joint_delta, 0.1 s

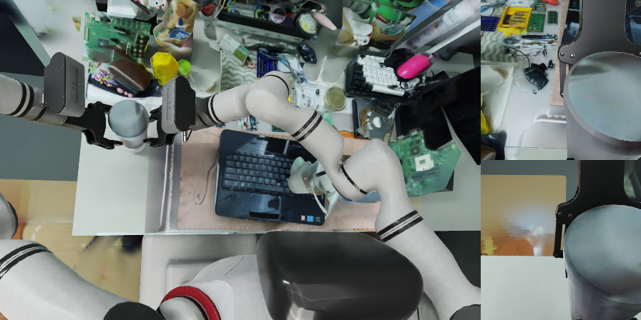R joints 90 123 -102 -35 -107 -64 133, 339 227 146, -3 61 -79, 100 5 0, 44. L joints -30 -76 80 44 93 103 -77, 335 301 146, 4 -61 -79, -100 -6 0, 58. Camera 141 207 855, 19 -26 -95, 1 -96 27

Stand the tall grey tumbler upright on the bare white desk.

R500512502527504515476495 L497488508476507490521494
